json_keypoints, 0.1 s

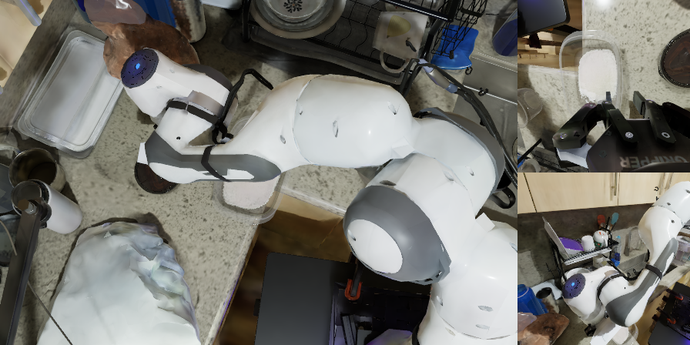R 380 417 115, -6 -27 -96, 19 94 -28, 42. Camera 50 290 1211, 26 3 -97, 11 -99 0
{"arm": {"points": [387.2, 449.0, 230.2, 374.6, 387.5, 123.4, 386.1, 445.9, 106.3]}}

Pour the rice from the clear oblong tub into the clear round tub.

{"arm": {"points": [387.4, 449.7, 222.8, 374.6, 388.4, 115.9, 386.0, 446.7, 98.9]}}
